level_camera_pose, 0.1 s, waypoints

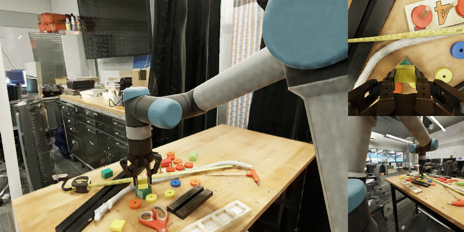R -113 370 614, 0 100 0, 99 0 16, 30. Camera 424, -1 24 97, 100 3 0
R472593404500600500599500516030

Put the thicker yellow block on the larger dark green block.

R472594404500600499599500515000
